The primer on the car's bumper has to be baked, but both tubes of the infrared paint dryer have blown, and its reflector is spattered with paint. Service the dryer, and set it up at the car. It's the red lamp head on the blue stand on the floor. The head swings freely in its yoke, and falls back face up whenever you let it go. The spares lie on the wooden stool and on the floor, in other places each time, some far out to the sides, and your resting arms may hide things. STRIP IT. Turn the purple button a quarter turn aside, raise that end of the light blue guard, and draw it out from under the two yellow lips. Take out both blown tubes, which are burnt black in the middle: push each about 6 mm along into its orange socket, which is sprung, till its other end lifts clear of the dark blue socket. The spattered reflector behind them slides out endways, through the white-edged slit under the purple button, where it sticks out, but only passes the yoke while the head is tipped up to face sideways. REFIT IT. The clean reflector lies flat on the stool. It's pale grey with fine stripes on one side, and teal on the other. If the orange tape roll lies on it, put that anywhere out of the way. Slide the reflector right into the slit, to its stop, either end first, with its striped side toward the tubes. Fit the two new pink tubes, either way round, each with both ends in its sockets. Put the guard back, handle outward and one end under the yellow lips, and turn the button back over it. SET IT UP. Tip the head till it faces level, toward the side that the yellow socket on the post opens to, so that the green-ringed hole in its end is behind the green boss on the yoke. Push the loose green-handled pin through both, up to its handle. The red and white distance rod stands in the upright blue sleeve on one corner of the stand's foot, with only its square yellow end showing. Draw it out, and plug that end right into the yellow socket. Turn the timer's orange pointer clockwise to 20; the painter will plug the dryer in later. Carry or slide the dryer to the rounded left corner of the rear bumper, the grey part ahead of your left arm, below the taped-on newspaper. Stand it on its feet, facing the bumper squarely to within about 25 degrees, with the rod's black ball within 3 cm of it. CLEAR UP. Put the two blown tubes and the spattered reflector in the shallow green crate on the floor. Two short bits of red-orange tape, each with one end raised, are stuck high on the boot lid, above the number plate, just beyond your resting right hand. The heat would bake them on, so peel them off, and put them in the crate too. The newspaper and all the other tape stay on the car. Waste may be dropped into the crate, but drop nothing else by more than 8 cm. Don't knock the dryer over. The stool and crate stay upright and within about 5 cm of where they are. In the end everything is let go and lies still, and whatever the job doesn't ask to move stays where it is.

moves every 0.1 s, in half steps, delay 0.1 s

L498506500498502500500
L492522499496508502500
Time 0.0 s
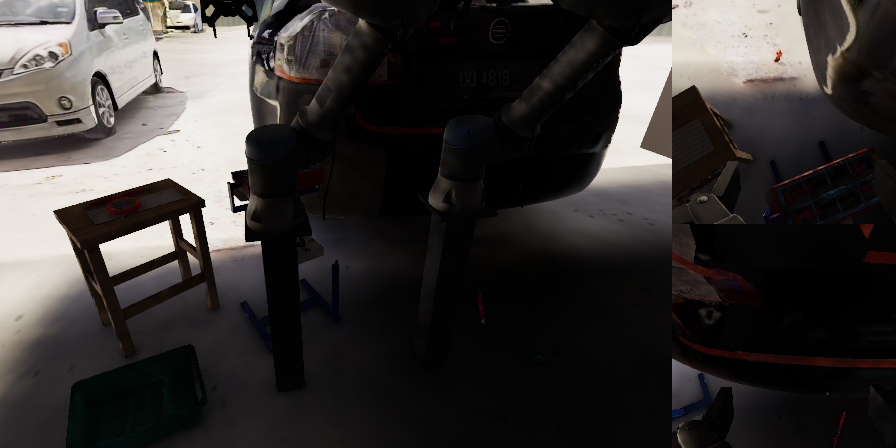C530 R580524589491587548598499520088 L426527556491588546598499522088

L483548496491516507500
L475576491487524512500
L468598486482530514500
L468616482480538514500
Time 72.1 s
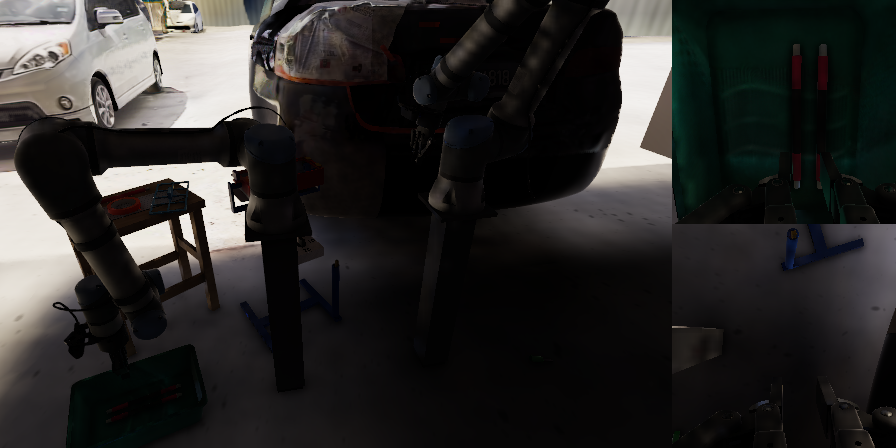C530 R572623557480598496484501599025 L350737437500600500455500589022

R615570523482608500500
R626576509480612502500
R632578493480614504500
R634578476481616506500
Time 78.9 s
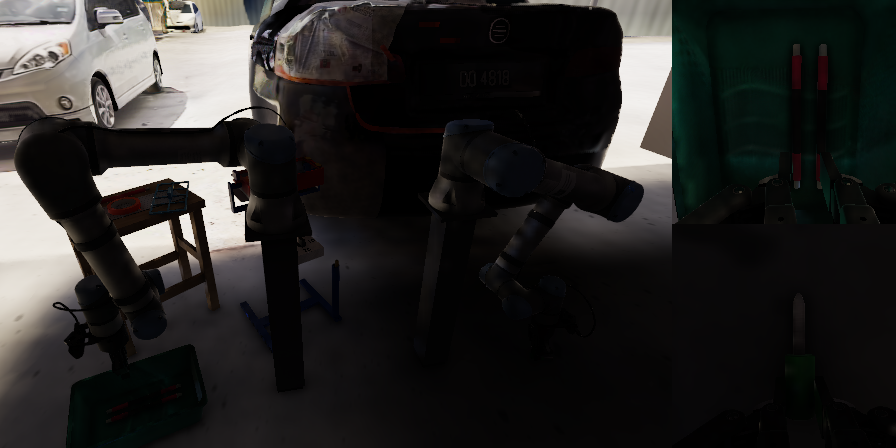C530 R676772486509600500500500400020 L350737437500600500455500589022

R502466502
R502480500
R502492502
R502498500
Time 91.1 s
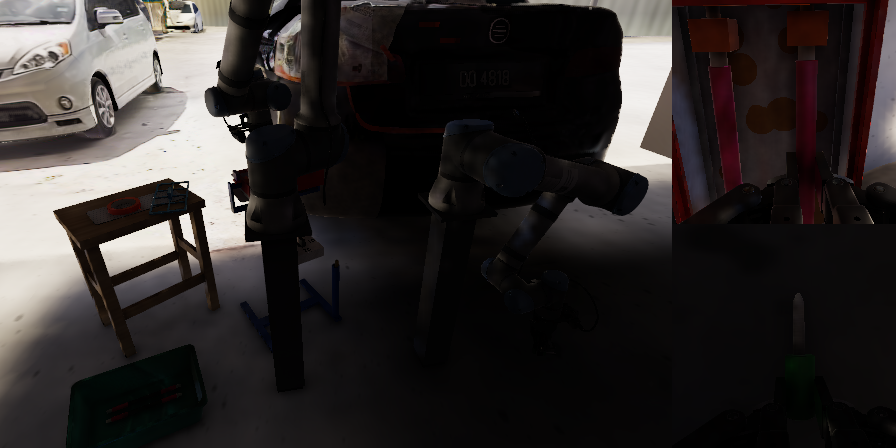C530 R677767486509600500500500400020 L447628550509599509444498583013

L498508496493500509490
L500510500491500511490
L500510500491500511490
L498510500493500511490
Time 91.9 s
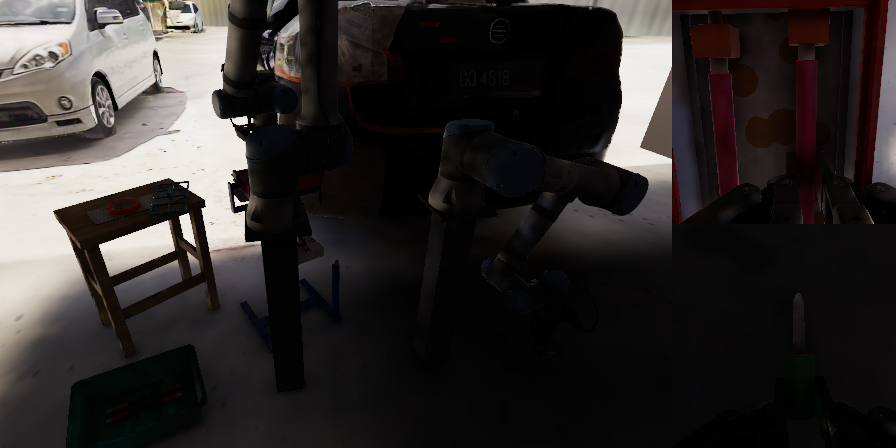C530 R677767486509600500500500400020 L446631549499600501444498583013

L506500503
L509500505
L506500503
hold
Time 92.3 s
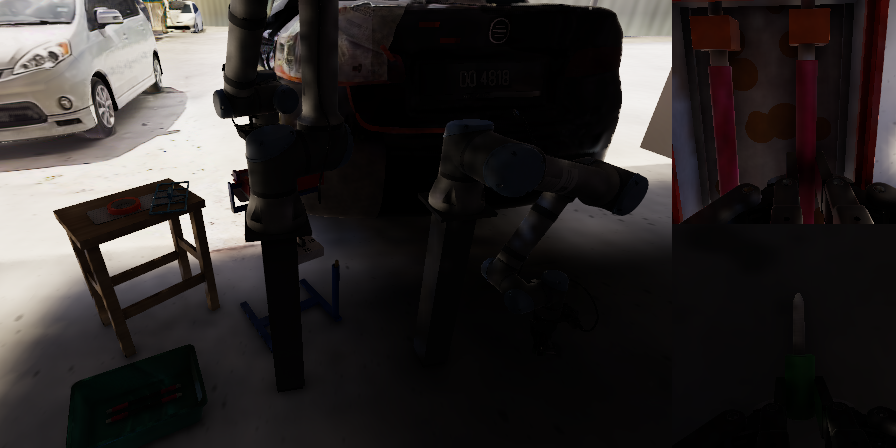C530 R677767486509600500500500400020 L447631550498600501444498583013

hold
L500500500500500500514
L500500500500500500511
L500500500500500500511
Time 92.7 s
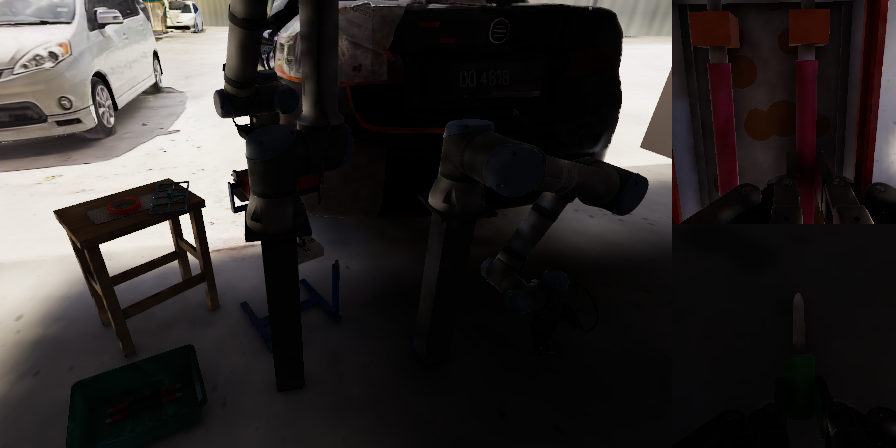C530 R677767486509600500500500400020 L447630550498600501444498583016

hold
hold
hold
hold
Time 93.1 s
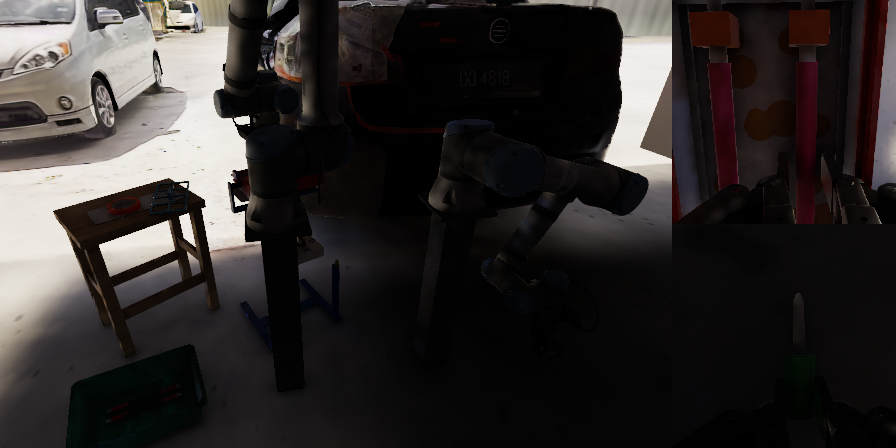C530 R677767486509600500500500400020 L447630550498600501444498583024

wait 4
L500488500
L500476500
L500466500
L500466500
L500466500
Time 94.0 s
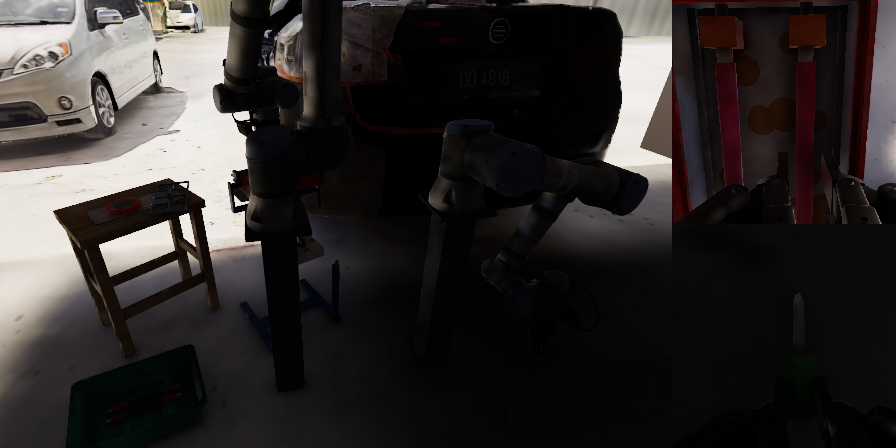C530 R677767486509600500500500400020 L447627550499600501444498583024

L500466500
L500466500
L500466500
L500478500
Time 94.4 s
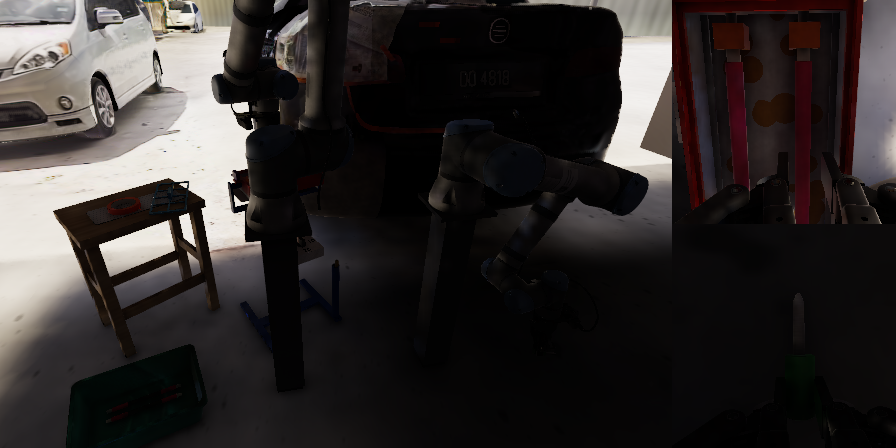C530 R677767486509600500500500400020 L448621550499600501444498583024

L500490500
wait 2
L498500502
L490498503500506500500
L481498508500514500500
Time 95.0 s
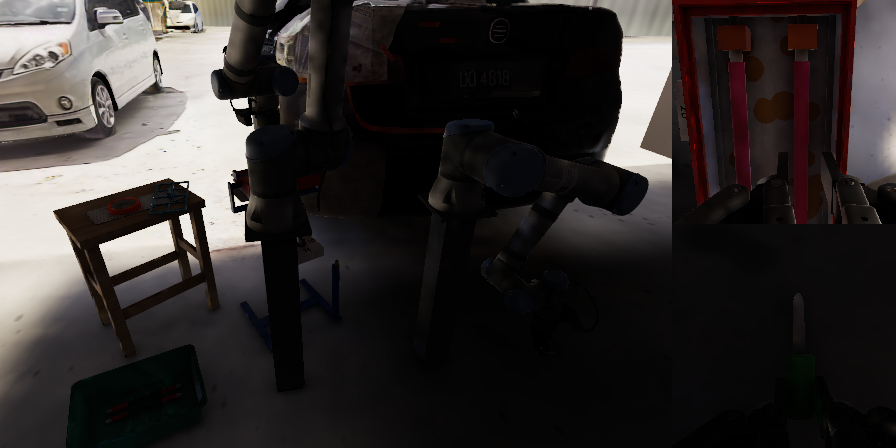C530 R677767486509600500500500400020 L447619550498600501445498583024

L469496510502522500500
L459496515502528500500
L452494516502532500500
L444494517502536500500
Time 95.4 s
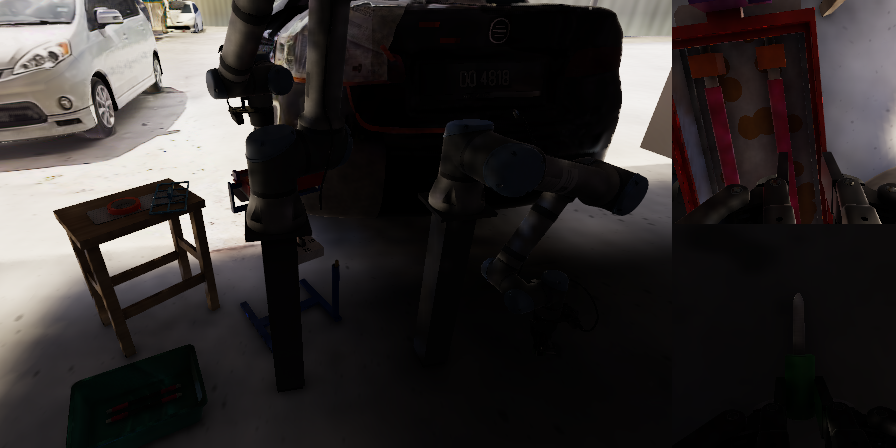C530 R677767486509600500500500400020 L442618552499600502457497590024

L439492515502538500500
L433492514502542502500
L433492512502542502500
L430496508502542502500
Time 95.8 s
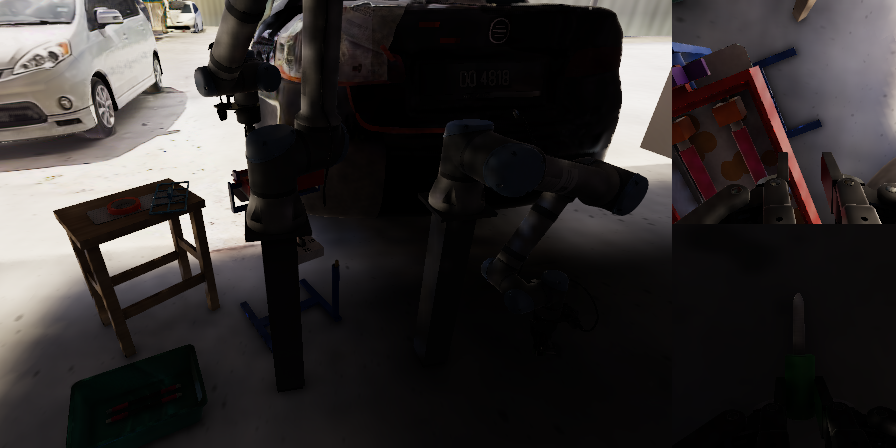C530 R677767486509600500500500400020 L431616554499600504480496598024

L432494508502540502500
L434496506502540502500
L440494503502536502500
L446498500502532502500
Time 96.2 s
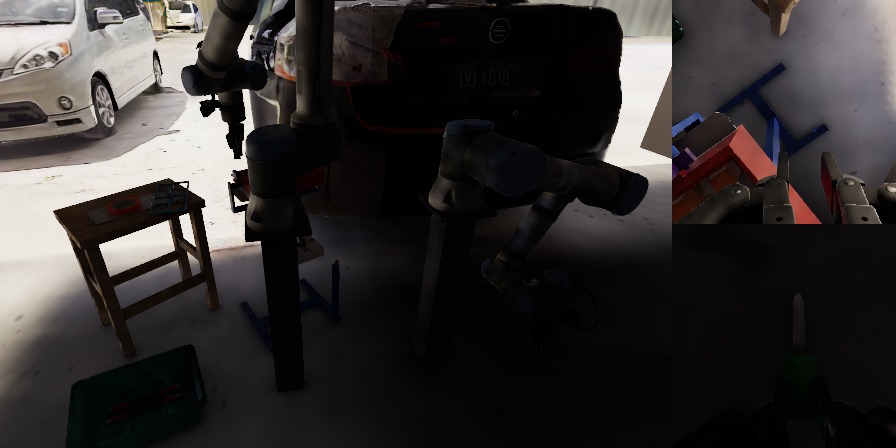C530 R677767486509600500500500400020 L419615556499600505505495600024

L456498501500526502500
L466498500500520502500
L478498501500512500500
L490500499
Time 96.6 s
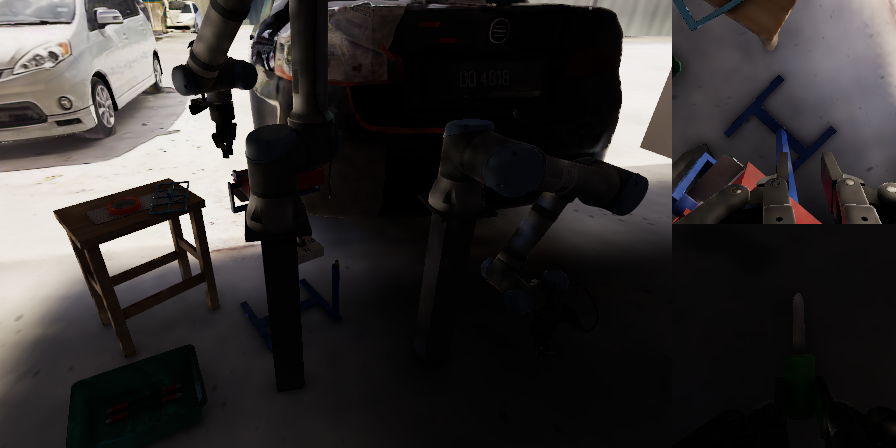C530 R677767486509600500500500400020 L411615556498600506521494598024

hold
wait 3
L498500500
L486502504500506502500
L472506505498516502500
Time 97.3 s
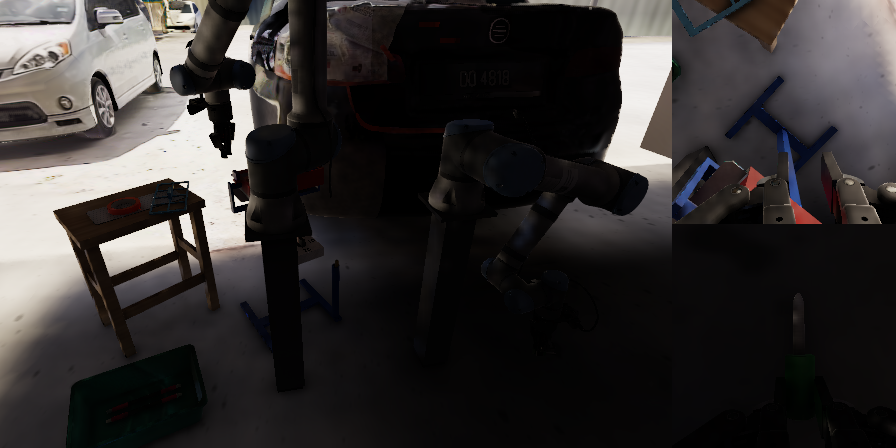C530 R677767486509600500500500400020 L410615556499600506523494597024

L455512509498526502500
L441516511496534502500
L427520513496538502500
L419524514496544502500
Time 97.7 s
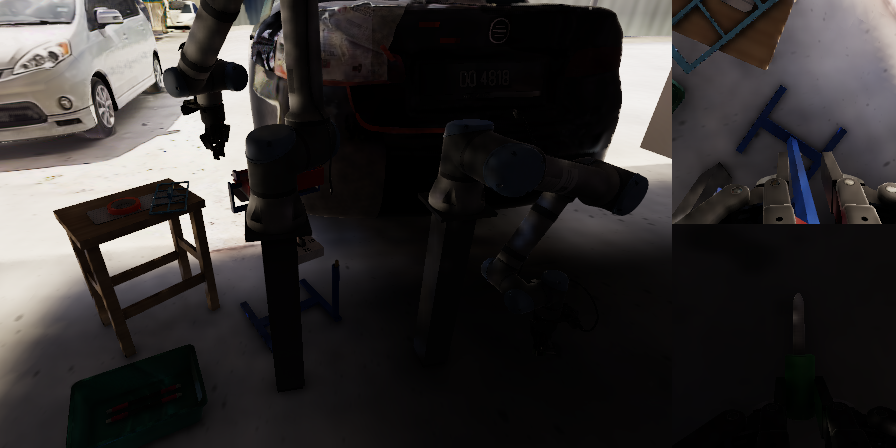C530 R677767486509600500500500400020 L402617558498600505538496592024

L411530510496548500500
L406536509496552500500
L402542505496552500500
L402546503496554502500
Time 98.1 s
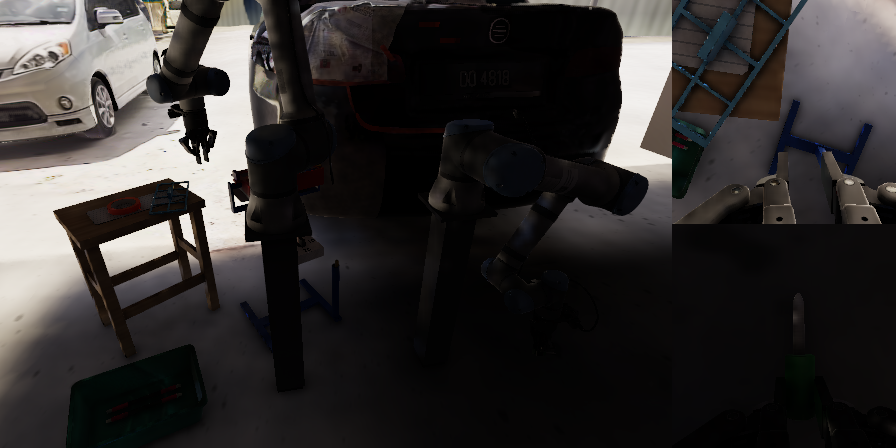C530 R677767486509600500500500400020 L386623560499600503564498577024

L403550499496552500500
L409550497496552500500
L415550494496548500500
L422548491498544500500
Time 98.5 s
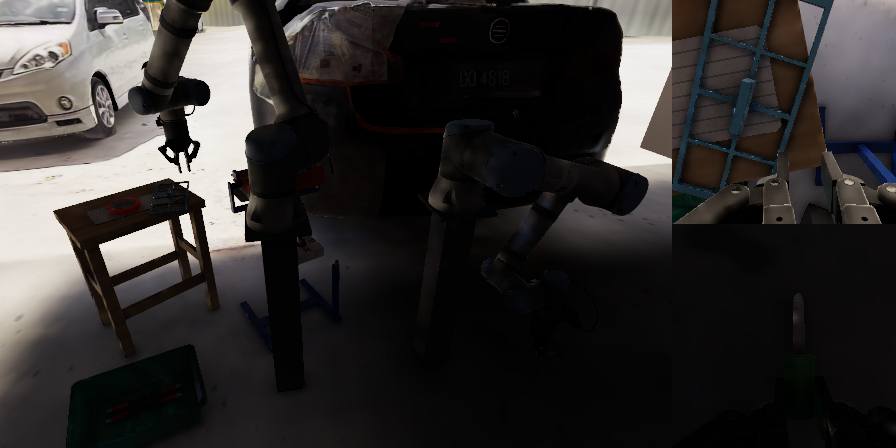C530 R677767486509600500500500400020 L369631560500600501585500552024

L432544490498538500500
L445538490498530498500
L461530494498524500500
L475518495498514500500
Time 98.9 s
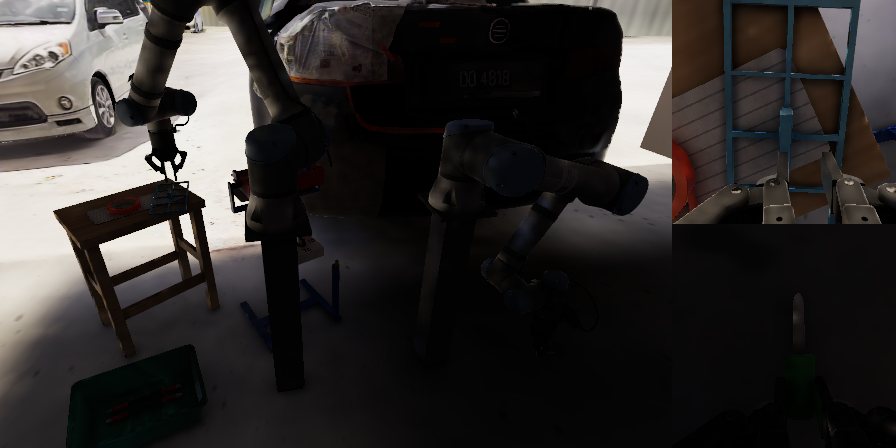C530 R677767486509600500500500400020 L358639558500600500595500531024

L490508497500506500500
L496502498
hold
hold
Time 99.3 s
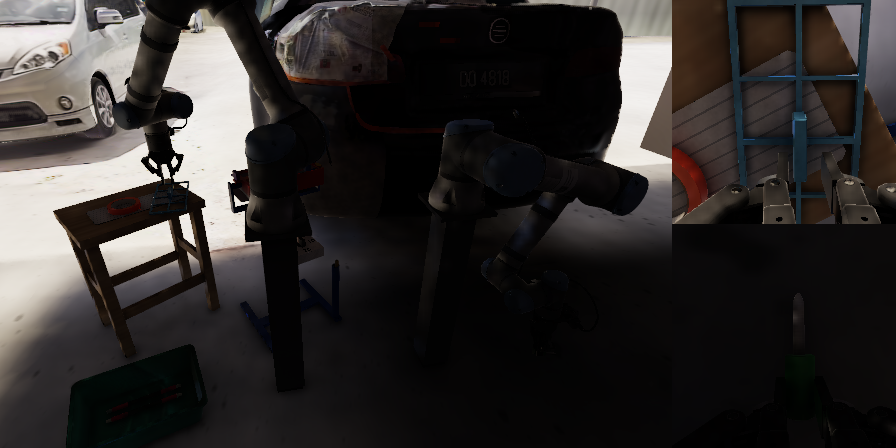C530 R677767486509600500500500400020 L355640558500600500596500527024

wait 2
L498512498
L498524500
L500534500
L502534500
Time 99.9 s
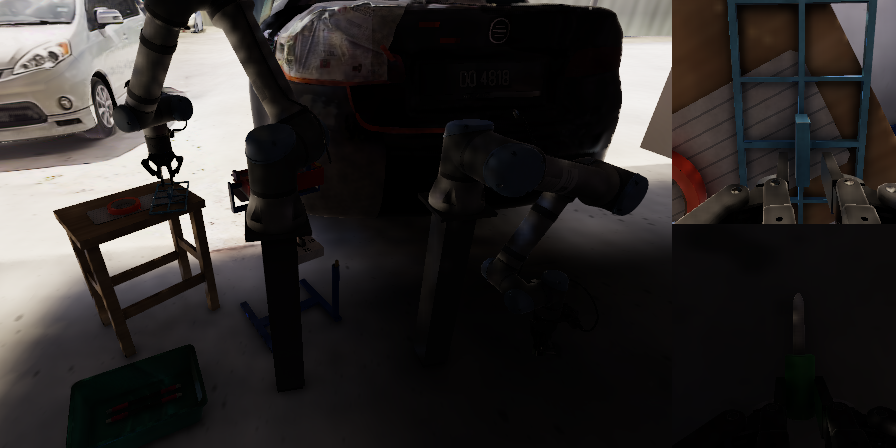C530 R677767486509600500500500400020 L355643558500600500596500528024

L502532500
L500528500
L500526500
L500522500
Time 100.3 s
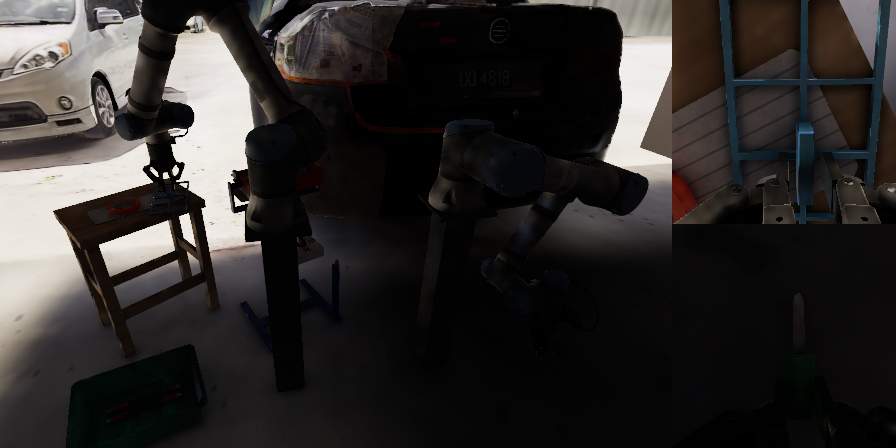C530 R677767486509600500500500400020 L355648558500600500596500528024

L500514500
L500506500500500500476
L500502500500500500476
L500502500500500500476
